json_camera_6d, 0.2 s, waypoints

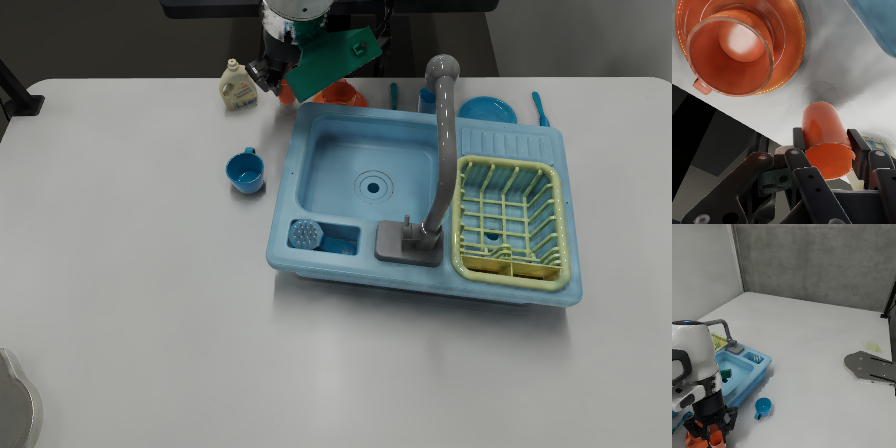R -83 -234 714, -17 20 97, -79 55 -25, 38. Camera 590, 0 -46 -89
{"arm": {"position": [-0.083, -0.234, 0.714], "rotation": [0.584, 0.810, -0.062, -0.794, 0.554, -0.250], "gripper": 0.038}}

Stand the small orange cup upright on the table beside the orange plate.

{"arm": {"position": [-0.094, -0.219, 0.730], "rotation": [0.573, 0.816, -0.072, -0.799, 0.537, -0.270], "gripper": 0.000}}
